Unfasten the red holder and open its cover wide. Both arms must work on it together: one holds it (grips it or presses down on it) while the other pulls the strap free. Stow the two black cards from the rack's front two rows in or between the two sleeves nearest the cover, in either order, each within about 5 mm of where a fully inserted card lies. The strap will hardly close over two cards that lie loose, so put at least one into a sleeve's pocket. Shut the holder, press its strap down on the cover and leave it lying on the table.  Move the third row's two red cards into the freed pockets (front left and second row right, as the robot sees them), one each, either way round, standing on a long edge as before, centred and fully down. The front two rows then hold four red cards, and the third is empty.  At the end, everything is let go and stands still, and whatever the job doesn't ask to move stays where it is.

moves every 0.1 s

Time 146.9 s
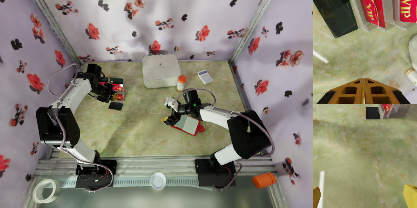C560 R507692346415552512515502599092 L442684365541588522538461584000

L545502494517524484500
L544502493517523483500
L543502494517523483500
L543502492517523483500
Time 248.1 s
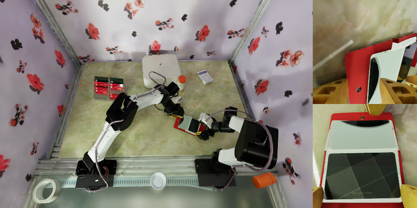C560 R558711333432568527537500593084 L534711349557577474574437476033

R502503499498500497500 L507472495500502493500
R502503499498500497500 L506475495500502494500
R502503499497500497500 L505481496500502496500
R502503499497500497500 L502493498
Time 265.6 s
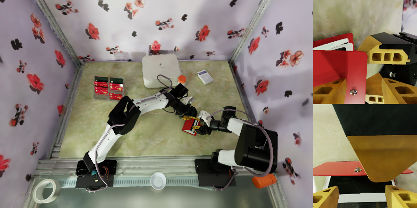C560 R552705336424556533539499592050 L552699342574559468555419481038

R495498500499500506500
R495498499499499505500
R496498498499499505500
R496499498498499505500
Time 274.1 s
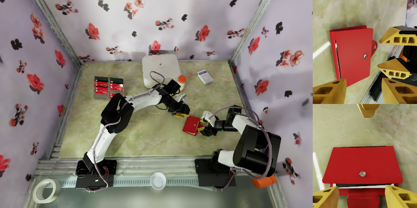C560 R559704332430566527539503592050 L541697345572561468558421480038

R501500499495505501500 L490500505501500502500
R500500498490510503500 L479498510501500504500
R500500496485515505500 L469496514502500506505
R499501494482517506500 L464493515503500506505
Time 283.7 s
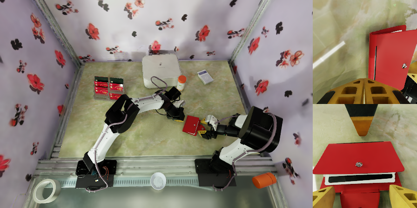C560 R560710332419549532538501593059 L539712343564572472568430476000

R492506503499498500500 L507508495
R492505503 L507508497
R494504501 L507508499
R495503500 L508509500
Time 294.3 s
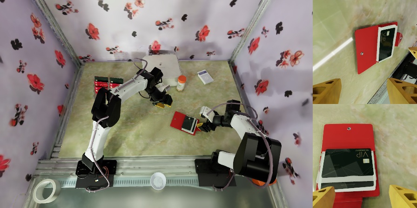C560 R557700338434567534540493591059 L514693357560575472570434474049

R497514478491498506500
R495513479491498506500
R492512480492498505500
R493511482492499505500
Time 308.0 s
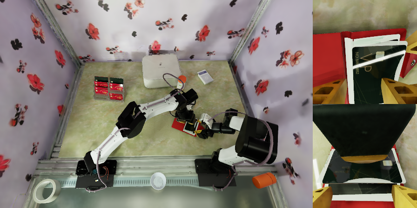C560 R556710333424558528537503593065 L546709339540590482584456470037

R501497503 L498498502
R500498502 L499497501
R500498501 L499497501
R500498501 L500496501
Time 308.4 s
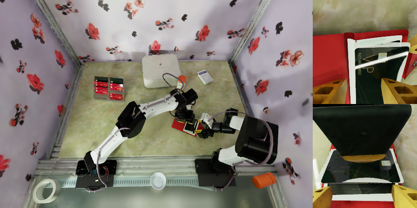C560 R556709333424558528537502593065 L546710340540590482585456470037

L500496500
L500496500
L501497500
L501497500
L501497500
L501497499
L501497500
L501497500
L500497500
L501497500
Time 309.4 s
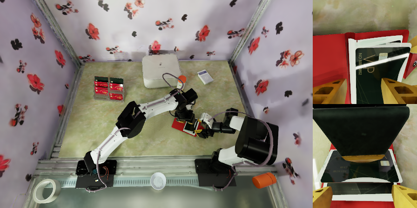C560 R556709333424558529537502593065 L545709340540590482585456470037

L501497500
hold
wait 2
L499502500
L497504501
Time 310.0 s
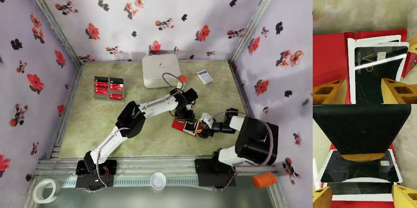C560 R556709333424558529537502593065 L545709340540590482585456470037

L497506501
L496509501
L499511502
L500512502
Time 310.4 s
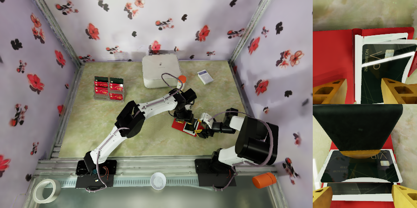C560 R556709333424558529537502593065 L544710340539590482585457471037

R501502500 L502510502
R502503499 L502509502
R503503498 L503507502
R504503497 L502507502
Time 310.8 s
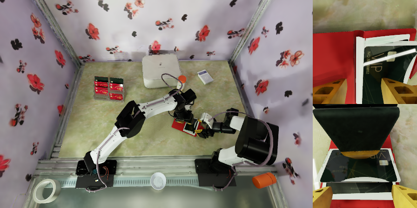C560 R556709333424558530537501593065 L544711340540590482585457471037

R504503495499501501500 L502506501
R504503494 L501505500
R503503492498501501500 L501504500
R502503491498501501500 L501504500
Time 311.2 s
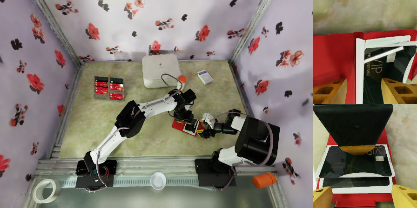C560 R558709333425558532539500592065 L544711340540590482585456470037

R500503492 L501504500
R499503492 L501504500
R497503492498499502500 L501504500
R497503492498500502500 L500504500
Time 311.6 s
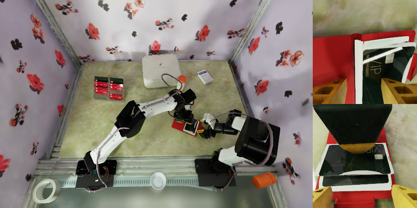C560 R559709333426558532540500592065 L544711340541590483584456470037

R497503492497500502500 L499504499
R497503492497500502500 L499504499
R497503493 L499504499
R497503494 L499503499
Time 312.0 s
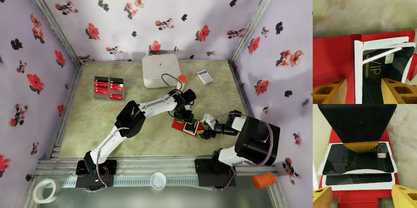C560 R559709332425558532540501592065 L544711340541590483584456470037

R498502497 L499503499
R499501498 L499503499
L499503499
L499503499
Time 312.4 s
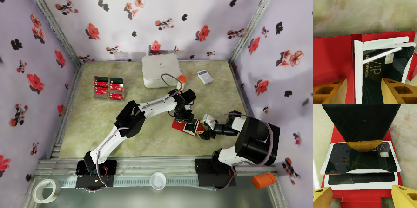C560 R558710331425558531540502592065 L544711340541590483584456470037

L499503499
L499503499
L499503499
L499503499
L499503499
R500502500 L499503499
R500504500 L499503499
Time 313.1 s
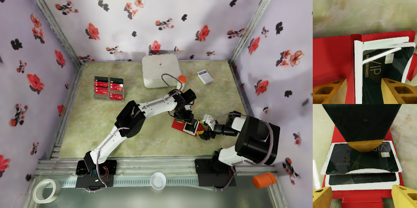C560 R558710331424558531540503592065 L544711340541590483584456470037

R501506499 L499503499
R501507501 L499502499
R502507502503500499500 L499503499
R503506504504499498500 L499503500
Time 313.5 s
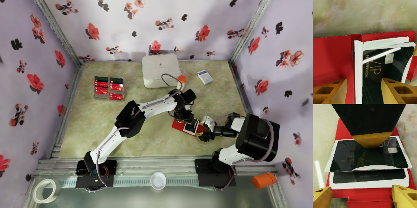C560 R558712329424558529540507592065 L544711340541590483584455470037

R503506505504499498500 L499503499
R504506506505500497500 L499502499
R504505506504500497500 L499498499
R504504506504500497500 L499494500
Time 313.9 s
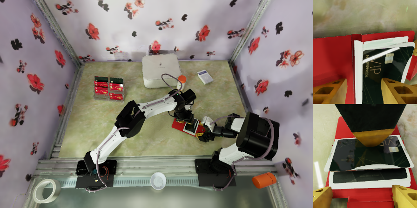C560 R557713329423556530540506592065 L544711340541589483584455470037

R504504506503499496500 L496491502
R504504506503500496500 L492488504499501500500
R504504505503500496500 L485486510499502499500
R504504505503500496500 L479484516499503498500
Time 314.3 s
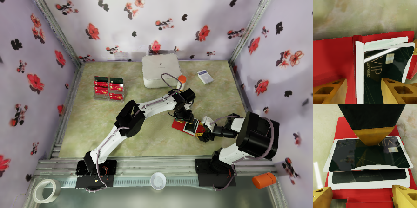C560 R557713329423556530540505592065 L544711341542589481583454469037

R504504505502500496500 L480485514
R504504504502500496500 L477484515
R503503502 L476484514501501501500
R502503500 L475483515
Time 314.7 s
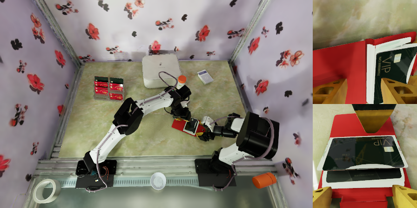C560 R558713331424557532540502592065 L541711344545587478580450468036

R501502500 L477483512501500502500
R501502500 L479486511
R502502500 L481487508502500503500
R502502500 L481488508502500503500
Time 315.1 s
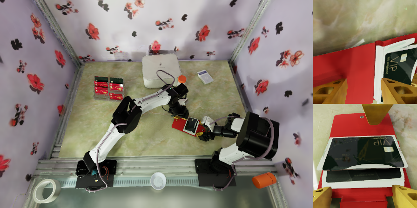C560 R558713331424557532540502592065 L538710346546586477580449467036

R502502500 L480490509502499503500
R502502500 L480492510501499503500
R502502500 L480493511501498504500
R501502500 L482493510502498504500
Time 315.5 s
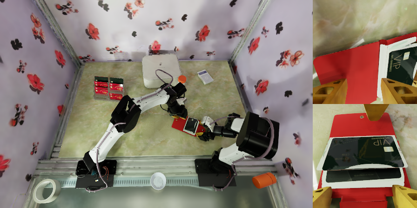C560 R558713331424557532540502592065 L537710348546585476579448467036

R501502500 L483493508502498504500
R502502500 L484493507502498505500
R502502500 L484493507502498505500
R502502500 L484493507502498505500
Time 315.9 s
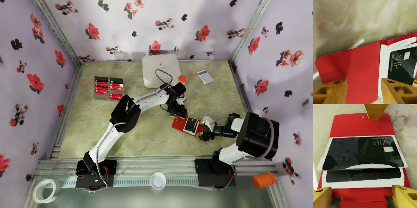C560 R558713331424557532540502592065 L536710348547585476578448466036

R501502500 L484493507502498505500
R501502499 L486493506501498505500
R501502499 L489494504501498504500
R501502499 L494494500
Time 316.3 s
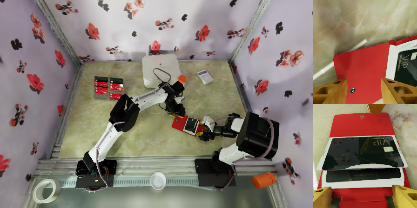C560 R558713331424557532540502592065 L533710350544587478580451467036

R502502499 L496494499
R501502499 L499494499
R501502499 L501494498
R501502499 L506492498500501497500
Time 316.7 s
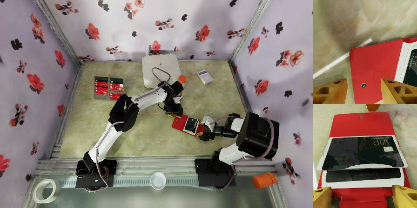C560 R558713331424557532540502592065 L530711350540589479584456468036

R501502499 L509492498500501495500
R501502499 L510492498500501495500
R501502499 L509492499500501495500
R501502499 L509493499500501496500
R501502499 L507494499500501496500
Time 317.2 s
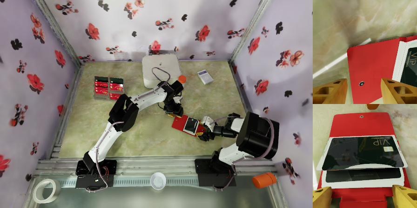C560 R558713331424557532540502592065 L530710350540589479583454468036

R501502499 L506496500500501497500
R501502499 L505496501
R501502499 L504497502
R501502499 L503498502
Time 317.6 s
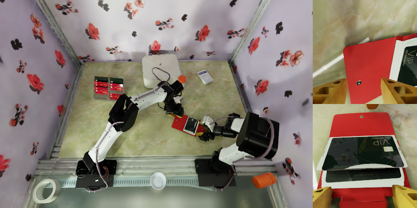C560 R558713331424557532540502592065 L531710350542588478582453468036

R501502499 L503498503
R501502499 L502498502
R501502499 L502498502
R501502499
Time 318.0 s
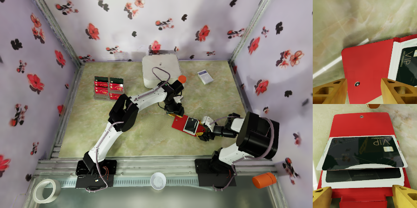C560 R558713331424557532540502592065 L532709350543588478582452468036

R501502499
R501502499
R501502499 L499502499
R501502499 L499502500
R501502499 L496504500500499501500
R501502499 L493506500501498502500
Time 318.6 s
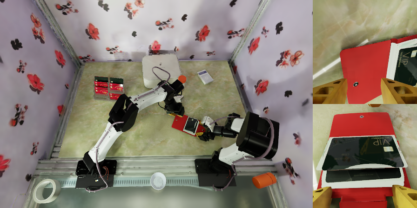C560 R558713331424557532540502592065 L532708350543588479581452467036

R501502499 L493508499
R501502499 L493511498500499503500
R501502499 L495512499500499503500
R501502499 L495514499500499503500
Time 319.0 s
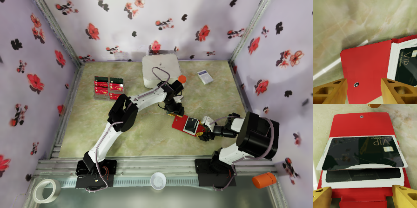C560 R558713331424557532540502592065 L532709350544588480581452467036

R501502499 L495517498500499503500
R501502499 L494519498500499504500
R501502499 L493518497499498504500
R501502499 L494516498499498504500
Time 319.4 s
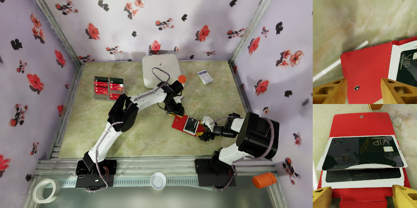C560 R558713331424557532540502592065 L532710351544587480581451467036

R501502499 L493516498499498504500
R501502499 L493514498499498504500
R501502499 L492515498499498504500
R501502499 L492514498499498505500
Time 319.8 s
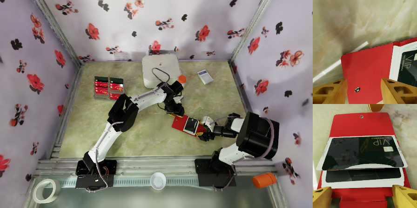C560 R558713331424557532540501592065 L532710351545587481581451467036

R501502499 L493513498499498505500
R501502499 L493512498498498505500
R501502499 L493512497498499504500
R501502499 L493508497498499504500
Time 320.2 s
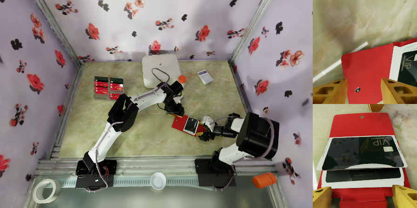C560 R558713331424557532540501592065 L532710351545587481581451467036

R501502499 L494505498499499504500
R501502499 L494501498499500504500
R501502499 L494498498499500504500
R501502499 L493499498499500504500
R501502499 L492499499499500504500
R501502499 L492502499499500504500
R501502499 L492504498499500504500
R501502499 L493506497499500504500
R501502499 L494508497499500504500
R501502499 L493508497499500504500
R501502499 L493508498499500504500
R501502499 L493508498499500504500
R501502499 L493508498498500504500
R501502499 L493508497498500504500
R501502499 L493508497498500504500
R501502499 L494507497499500504500
R501502499 L494507497499500503500
R501502499 L495503497499500503500
R501502499 L496498498498500503500
R501502499 L497494498498500503500
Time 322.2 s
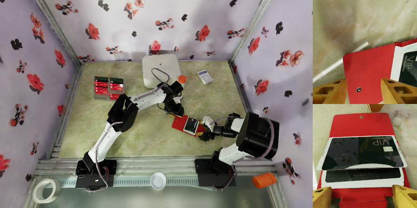C560 R558713331424557532540501592065 L531711351543588481582453468036

R501502499 L498490498498500503500
R501502499 L502487501
R501502499 L505487504501501496500
R501502499 L506489504501501495500
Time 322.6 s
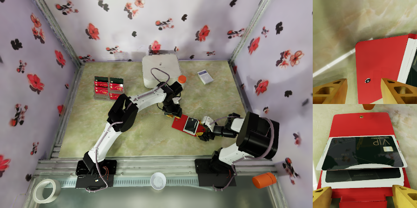C560 R558713331424557532540501592065 L528711349538590480585457469036

R501502499 L508489503501501495500
R501502499 L508490503501501495500
R501502499 L508493503501501495500
R501502499 L509494503501501494500
R501502499 L509496503501501494500
R501502499 L509495503501501494500
R501502499 L511493504502501493500
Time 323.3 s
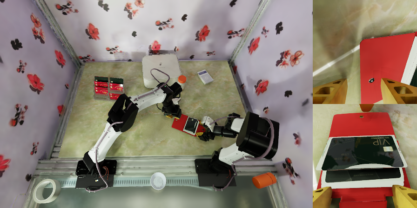C560 R558713331424557532540501592065 L527712349537591479586458469036

R501502499 L511492505502501493500
R501502499 L511492504502501493500
R501502499 L511492504502501493500
R501502499 L511492505502501493500
R501502499 L511492504502501494500
R501502499 L511492504502501494500
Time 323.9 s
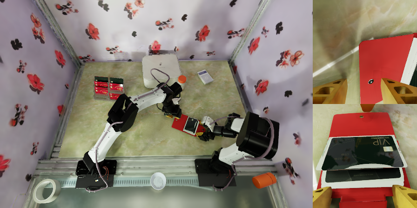C560 R558713331424557532540501592065 L528712349538590480585457469036

R501502499 L509492503501501494500
R501502499 L507493501500501496500
R501502499 L505494500499501497500
R501502499 L503495500
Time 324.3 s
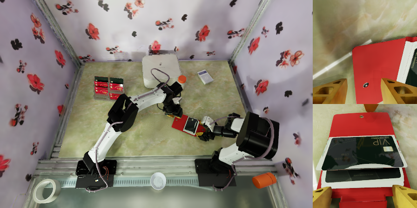C560 R558713331424557532540501592065 L529711350541589480584455468036

R501502499 L502495500
R501502499 L501495501
R501502499 L501496502
R501502499 L501496502
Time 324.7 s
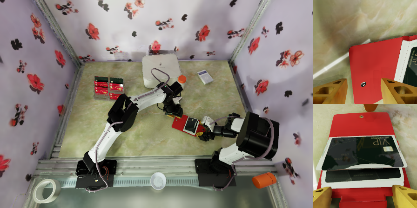C560 R558713331424557532540501592065 L530711349541589479583454468036

R501502499 L500497502
R501502499
R501502499 L498501500
R501502499 L498501500
R501502499 L498501500
R501502499
R501502499
R501502499
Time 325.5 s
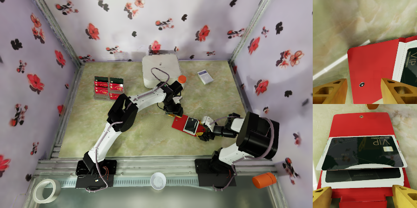C560 R558713331424557532540501592065 L530710350542588480582453468036

R501502499
R501502499
R501502499 L500503500
R501502499 L500505500
R501502499 L500506500
R501502499 L500508500
R501502499 L500510500
R501502499 L500512500
R501502499 L499512499
R501502499 L499512499
R501502499 L499512499
R501502499 L499512499
R501502499 L499512499
R501502499 L499511499
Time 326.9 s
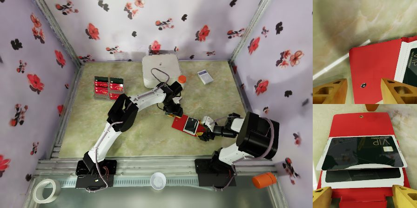C560 R558713331424557532540501592065 L530711350542589480583454468036

R501502499 L500509500
R501502499 L500506500
R501502499 L500505500
R501502499 L499504499
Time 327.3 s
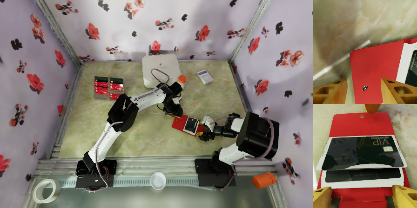C560 R558713331424557532540501592065 L530712350542588480582453468036

R501502499 L499504499
R501502499 L499504499
R501502499 L499504499
R501502499 L500503499500500501494
R501502499 L502503498500500501494
R501502499 L502502498500500501488
R501502499 L501501498500500501491
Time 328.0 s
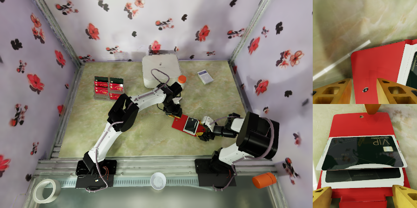C560 R558713331424557532540501592065 L530712350542588480582453468027

R501502499 L501500499500500501495
R501502499
R501502499 L502496498499500499500
R501502499 L503492498
R501502499 L504489498498500495504
R501502499 L506485497496500492500
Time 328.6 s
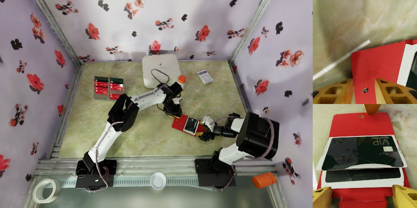C560 R558713331424557532540501592065 L530713350543588479582452468024

R501502499 L507479496494500487508
R501502499 L507474495493500484506
R501502499 L510468494492500480507
R501502499 L512462493492500478500
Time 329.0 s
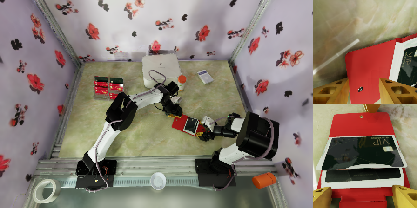C560 R558713331424557532540501592065 L531712350552581474576442472032

R501502499 L516457491492500478500
R501502499 L520453490493500478500
R501502499 L525450490495500479500
R501502499 L530447488496501479500
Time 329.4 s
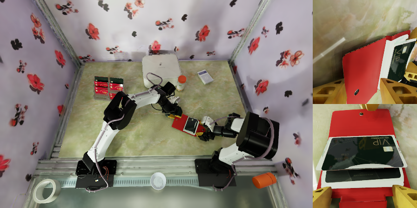C560 R558713331424557532540501592065 L533711348564570468568429481034

R501502499 L527448491499501483500
R501502499 L527450491500501484500
R501502499 L525453491500501485500
R501502499 L523455492500501486500
